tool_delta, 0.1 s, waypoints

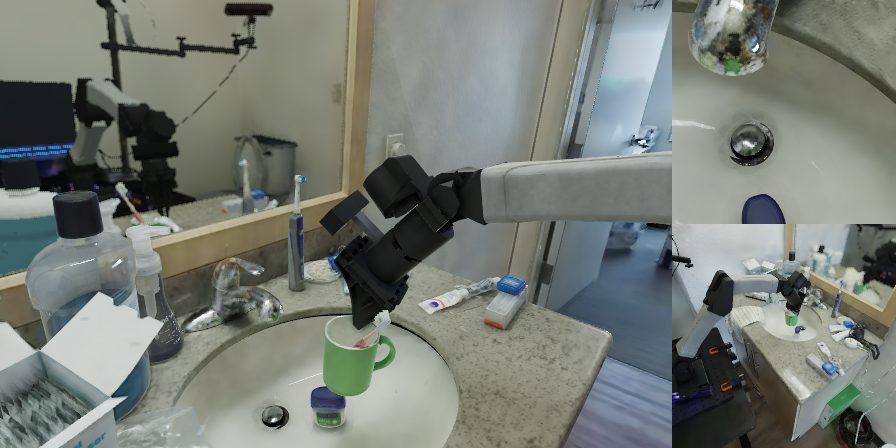R 50 333 512, -57 77 29, 40 -5 91, 4. Camera 396, 1 34 94, 100 -4 0

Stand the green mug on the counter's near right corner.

R508528457495510501496
